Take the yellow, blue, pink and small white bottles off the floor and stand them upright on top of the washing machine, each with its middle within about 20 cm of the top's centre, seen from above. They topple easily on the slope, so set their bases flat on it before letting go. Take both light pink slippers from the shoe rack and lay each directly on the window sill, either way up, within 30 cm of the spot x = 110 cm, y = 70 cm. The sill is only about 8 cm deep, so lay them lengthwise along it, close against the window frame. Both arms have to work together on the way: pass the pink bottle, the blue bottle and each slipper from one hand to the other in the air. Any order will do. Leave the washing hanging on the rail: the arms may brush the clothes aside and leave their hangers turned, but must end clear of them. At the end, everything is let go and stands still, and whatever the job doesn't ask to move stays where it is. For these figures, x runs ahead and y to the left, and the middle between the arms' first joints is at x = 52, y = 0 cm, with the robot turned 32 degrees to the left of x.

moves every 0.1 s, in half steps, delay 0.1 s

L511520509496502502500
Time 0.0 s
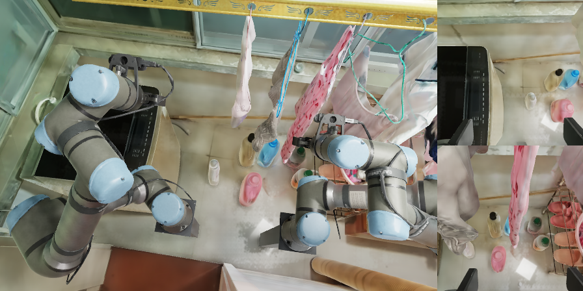C568 R585715342508588547599497488087 L451677357504589546599501489088

L522540518494502504500
L541580535489506509500
L550600544485508511500
L559626553483510511500
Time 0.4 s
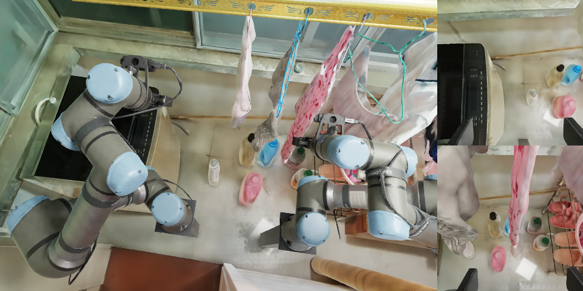C568 R585715342508588547599497488087 L455686361502591542599504487088

L561630557483510511500
L561638559483512509500
L559638559483514507500
L555642556484514505500
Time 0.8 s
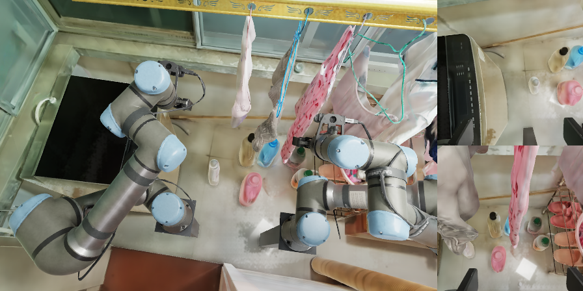C568 R585715342508588547599497488087 L466709371499595532597508479088

L555642554486514503500
L553642554486514503500
L552644552488514501500
L550646550490516501500
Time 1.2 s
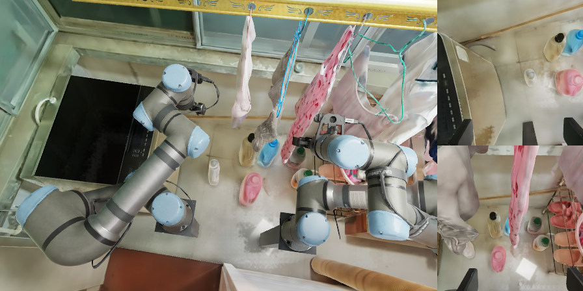C568 R585715342508588547599497488087 L475732380499597525595508471088

L550646548490516499500
L548646548492518499500
L550646546494516497500
L548648542496518496500
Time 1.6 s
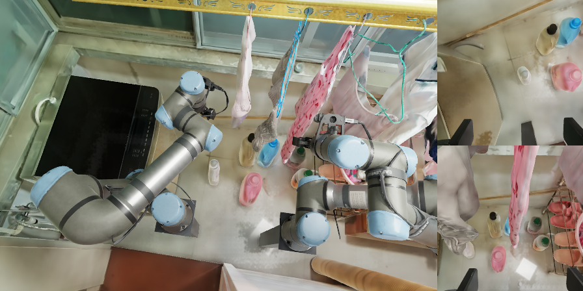C568 R585715342508588547599497488087 L485761390502598518591505460088

L547650540496518496500
L547652538498520496500
L549652536500518496500
L549650532502520496500
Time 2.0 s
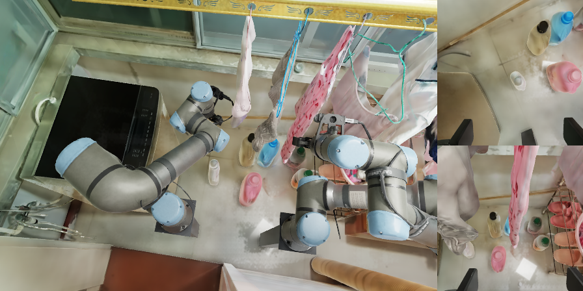C568 R585715342508588547599497488087 L493784397506599516587503451088

L551650530502520496500
L554650528504522496500
L558650527504522496500
L562648527506522500500
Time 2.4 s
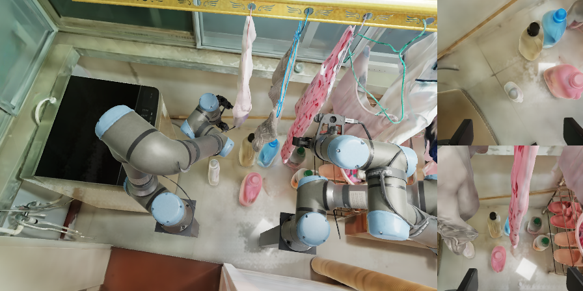C568 R585715342508588547599497488087 L504814403512598517579501439088

L567646529506522500500
L573642530508522501500
L577640532508522503500
L583634535508520505500
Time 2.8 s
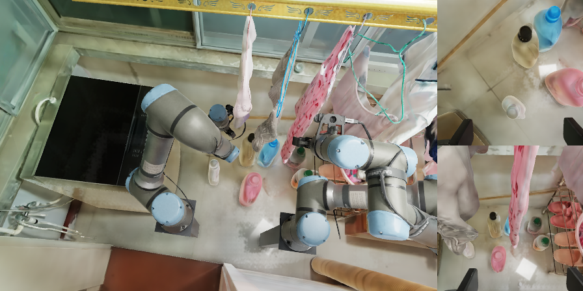C568 R585715342508588547599497488087 L516840409515597519570504429088

L586632539507520507500
L586628543505520508500
L586628547505518508500
L583628553504516502500
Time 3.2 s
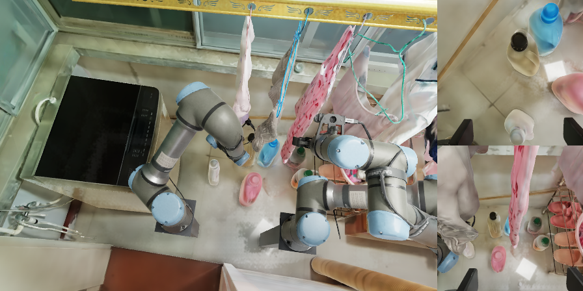C568 R585715342508588547599497488087 L531864416513597522560510421088

L579630556502516500500
L569634560498516494500
L566634565495516492500
L554638568495514486500
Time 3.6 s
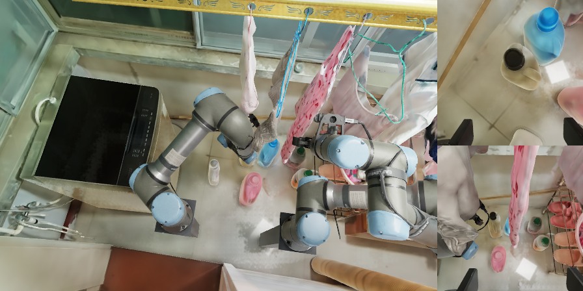C568 R585715342508588547599497488087 L546887426516596521552509415088

L550638568495514482500
L539632559495512482500
L536624551497510484500
L526598528497506492500
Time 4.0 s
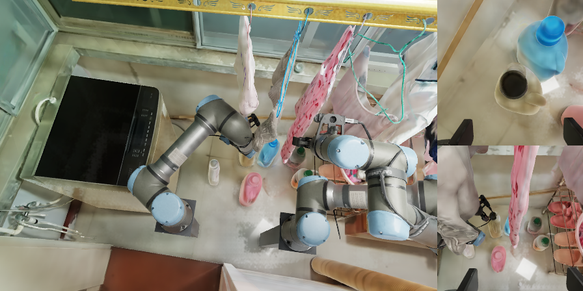C568 R585715342508588547599497488087 L555911438528595516546502411088

L519576516
L508538501
L504518500
hold
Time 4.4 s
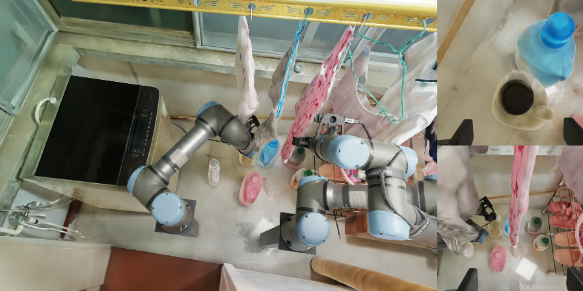C568 R585715342508588547599497488087 L558922441530594515544500410088

hold
hold
hold
L506522503
L515544507
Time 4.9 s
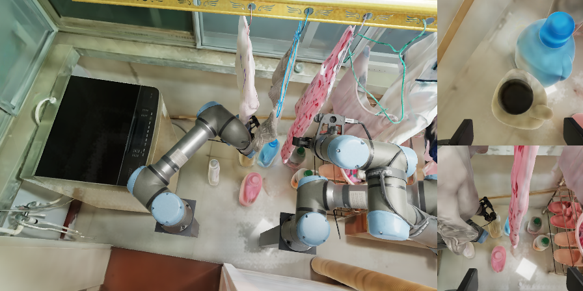C568 R585715342508588547599497488087 L558923441530594515544500410088

L521568510500498500500
L523576510
L521574510
L519570508
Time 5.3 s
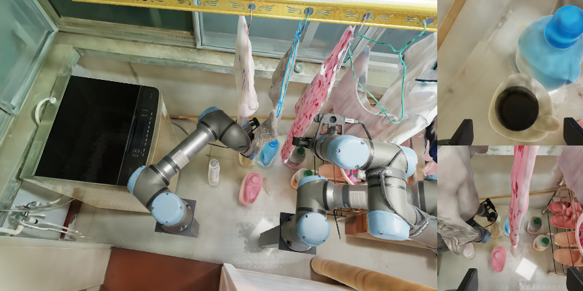C568 R585715342508588547599497488087 L562934443531594515545500411088

L515556507
L515550507
L508528503
L504514502
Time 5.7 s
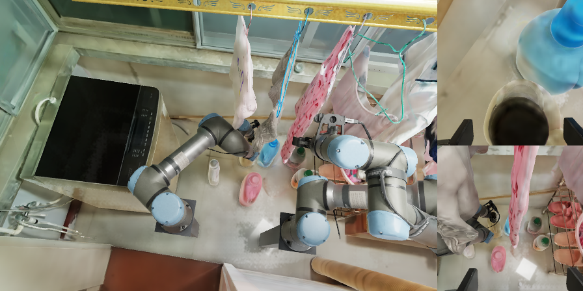C568 R585715342508588547599497488087 L565944445531594515545500411088

L498500498500498500460
L500498500500498500460
L500498500500498500460
L502496502500500500460
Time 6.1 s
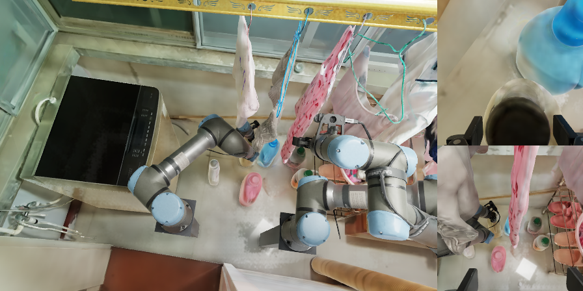C568 R585715342508588547599497488087 L565945444530594515545500411066

L500496502500500500460
L500496502500500500460
L500498502500500500460
hold
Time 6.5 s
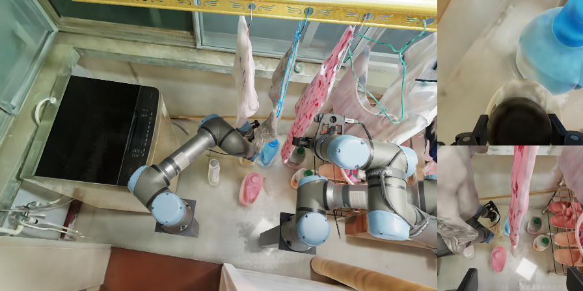C568 R585715342508588547599497488087 L565945444530594515545500411061

hold
hold
hold
hold
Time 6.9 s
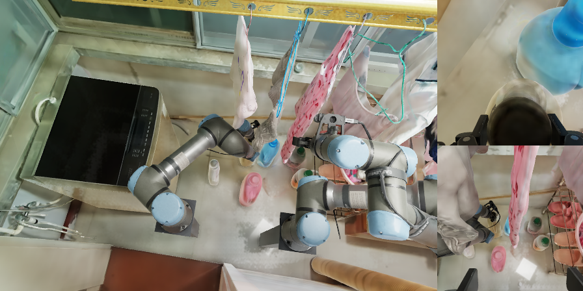C568 R585715342508588547599497488087 L565945444530594515545500411061

hold
hold
hold
hold
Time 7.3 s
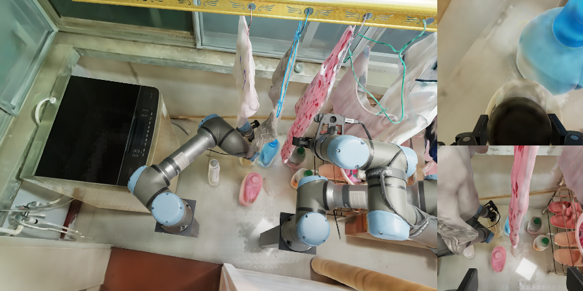C568 R585715342508588547599497488087 L565944445530594515545500411061

hold
hold
hold
hold
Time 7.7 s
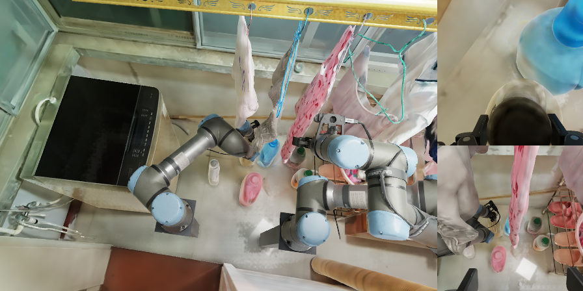C568 R585715342508588547599497488087 L565944445530594515545500411061

hold
hold
hold
hold
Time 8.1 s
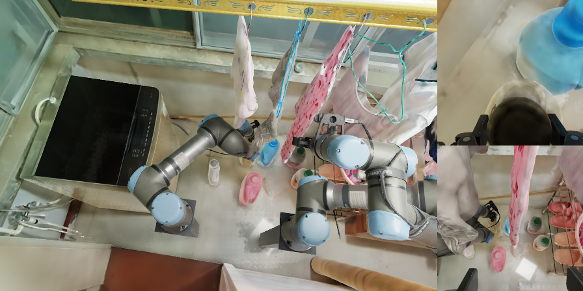C568 R585715342508588547599497488087 L565944445530594515545500411061

hold
hold
hold
hold
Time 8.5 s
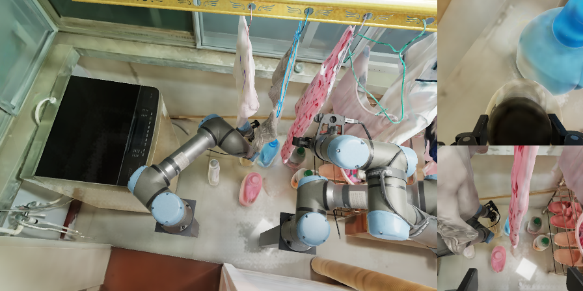C568 R585715342508588547599497488087 L565944445530594515545500411061

hold
hold
hold
hold
